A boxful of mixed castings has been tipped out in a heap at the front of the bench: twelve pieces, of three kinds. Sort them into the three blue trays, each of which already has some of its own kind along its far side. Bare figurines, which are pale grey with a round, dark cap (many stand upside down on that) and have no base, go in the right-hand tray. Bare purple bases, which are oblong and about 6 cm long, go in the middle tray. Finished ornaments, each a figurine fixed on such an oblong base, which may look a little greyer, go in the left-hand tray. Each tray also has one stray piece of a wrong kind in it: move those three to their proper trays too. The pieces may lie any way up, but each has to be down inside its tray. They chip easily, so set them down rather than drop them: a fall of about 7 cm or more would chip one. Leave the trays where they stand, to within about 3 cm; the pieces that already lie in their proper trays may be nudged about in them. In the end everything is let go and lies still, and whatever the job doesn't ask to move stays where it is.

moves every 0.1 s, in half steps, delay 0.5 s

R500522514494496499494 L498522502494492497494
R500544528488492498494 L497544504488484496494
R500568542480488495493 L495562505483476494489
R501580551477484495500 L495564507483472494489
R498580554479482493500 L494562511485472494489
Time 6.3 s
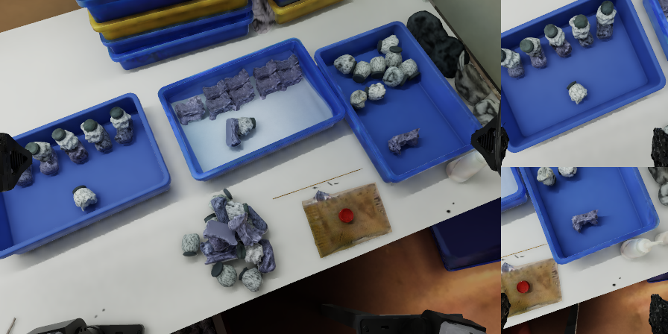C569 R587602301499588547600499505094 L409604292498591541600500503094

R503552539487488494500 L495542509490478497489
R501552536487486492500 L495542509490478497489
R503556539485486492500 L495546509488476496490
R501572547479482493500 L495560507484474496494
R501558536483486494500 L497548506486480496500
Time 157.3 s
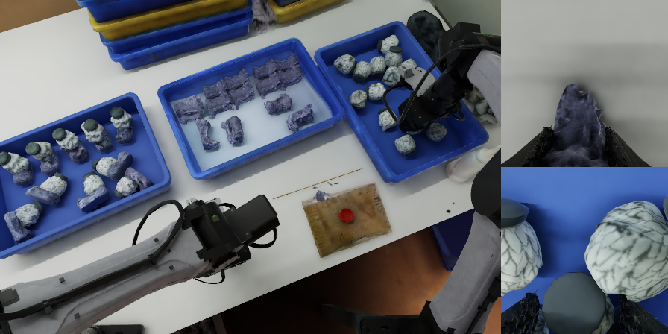C569 R593673342501600501590499544055 L482667264498600496594504535033

R498370498515498496500 L508478503503500492504
R499372494515498496500 L508482503503500492500
R499376492513498496500 L508490503
R499380490513498496500 L506496503
R500394488512498498500 L506500501
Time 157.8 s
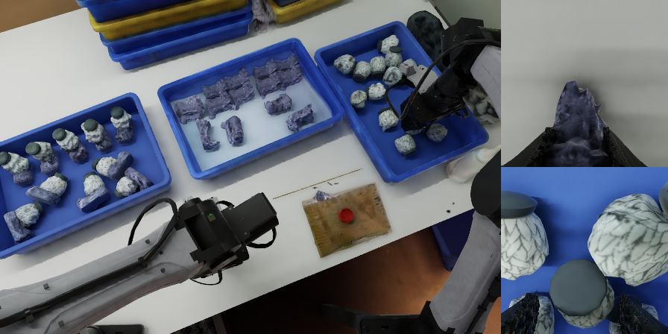C569 R593668342500600500590500544055 L481665263496600495594506535033

R500404486510500497500
R498410486510498497500
R497412490510498497500
R499418490510498497500
R500420488510498497500
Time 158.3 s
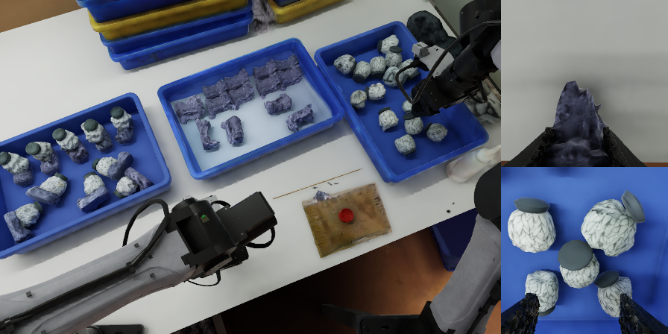C569 R593655343501600505590497544055 L481663264499600496594502535033

R500426488510498497500
R498428488508498497500
R499428490510498497500
R499434492510498497500
R500446488508498497500
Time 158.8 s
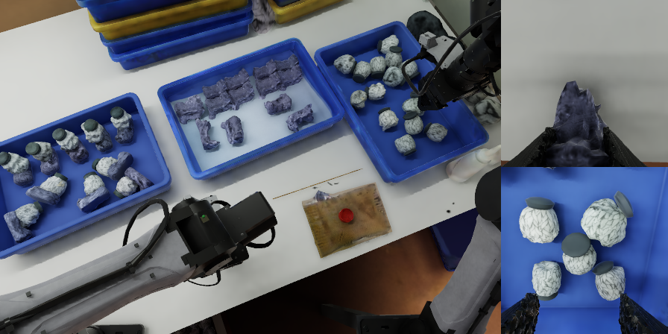C569 R593648343501600507590496544055 L482663264499600497594502535033

R500448488507500497500
R499448490508500497500
R499448490508498497500
R499452492508498497500
R501460496508498497500
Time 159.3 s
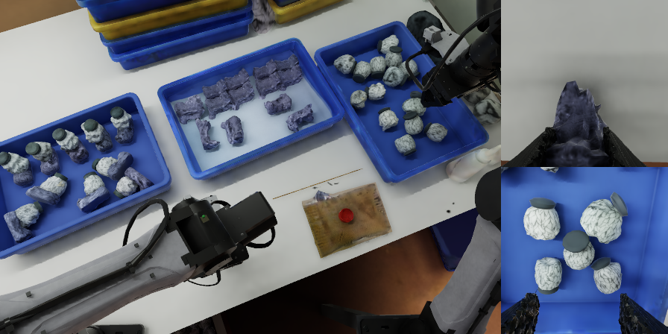C569 R593645343501600508590495544055 L482663264499600497594502535033

R500474498
R502494498
R502508500
R502510502
R500510502
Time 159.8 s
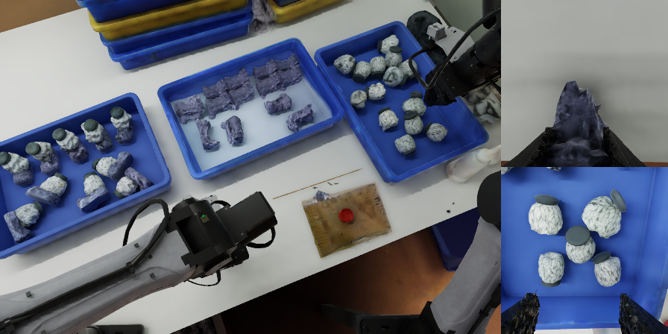C569 R593639342502599511590494544055 L482663264499600497594502535033

R500510502
R500510502
R502510502
R502510502
R500510502
R500510502
R500508502
R502508500
R500508500
R500508500
R500508500
R500506500
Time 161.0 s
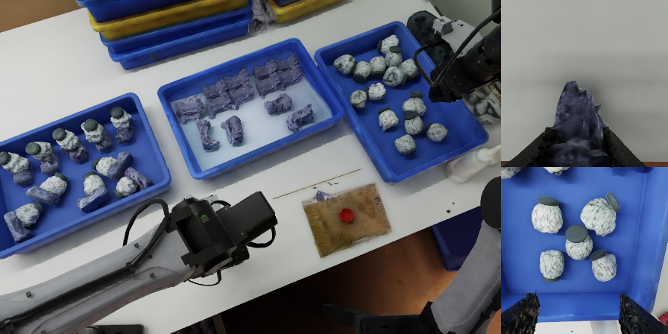C569 R593637342502599512589493544055 L482663264500600497594502535033

R500504502
hold
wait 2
L498476502504502503500
L498450502510506503500
L499410510516508504500
